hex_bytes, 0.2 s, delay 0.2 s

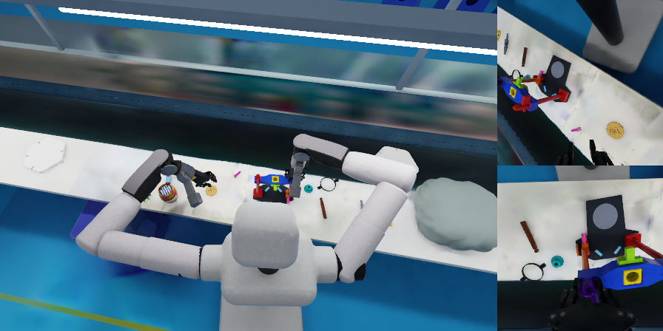R 176 1087 508, 0 100 1, -98 0 22, 28. L -187 1053 482, 48 87 11, -80 49 -35, 27. Camera 1297, -2 88 47, 100 2 0

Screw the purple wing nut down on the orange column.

7FE8067FF8007FB8EFFFF8008008008008008009A9
